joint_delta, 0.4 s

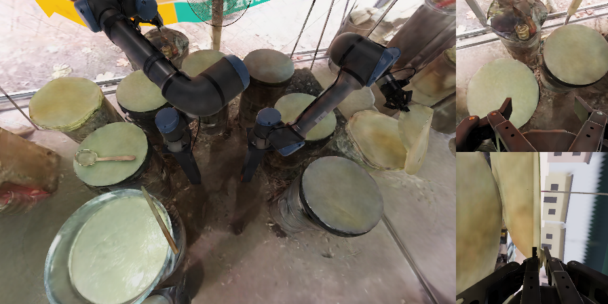R joints -147 -136 -65 -130 20 57, 31 -995 187, -95 -27 -16, -13 -12 98, 10. L joints -45 -53 -112 -84 70 40, 373 307 400, 47 0 -88, 0 -100 0, 88. Camera -513 -4 868, 44 -4 -90, -5 -100 2

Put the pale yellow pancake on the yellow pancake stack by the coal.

R587468422525579590490
